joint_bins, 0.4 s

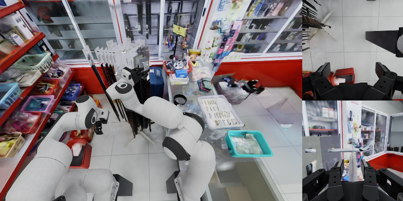R joints 47 16 -3 -90 -91 92 60, 639 -29 591, 72 -69 2, -69 -72 0, 34. L joints 0 -40 1 -153 -1 112 46, 329 305 314, -3 -1 -100, -100 1 3, 85. Camera -82 -41 1125, 62 -2 -78, -5 -100 -1

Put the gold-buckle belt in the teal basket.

137 114 132 114 138 117 128 101 128 128 128 128 128 128 128 255
